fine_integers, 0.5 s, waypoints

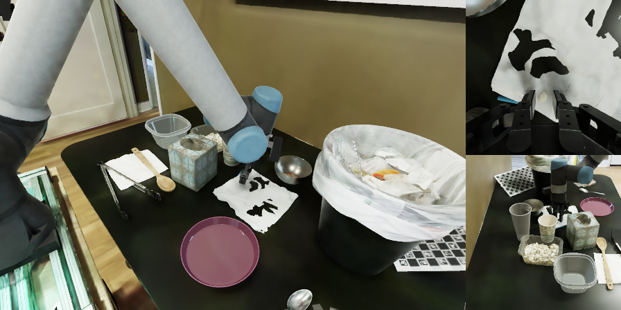R 563 -75 33, -3 17 -99, -81 -59 -7, 24. Camera 133 -492 528, 55 61 -57, 76 -64 5
56314,-7500,3302,-26814,13562,1586,2377

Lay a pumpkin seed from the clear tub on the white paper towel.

56314,-7288,2735,-26717,13957,1582,2360
